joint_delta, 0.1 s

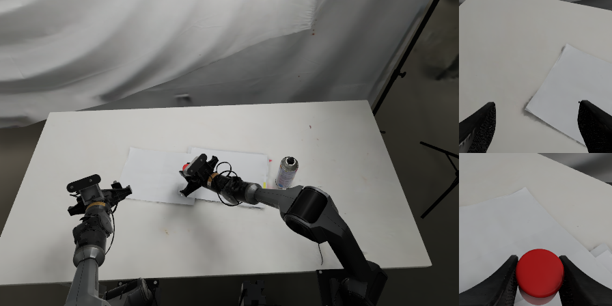R joints 55 132 -84 0 -17 -1, 389 178 100, 57 70 -43, 78 -63 1, 32. L joints 22 64 -25 -10 4 9, 287 409 181, 74 28 -61, 36 -93 0, 68. Camera -84 44 943, 54 -1 -84, -4 -100 -1

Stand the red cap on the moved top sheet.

R514545410506556499468 L500500501499499501501
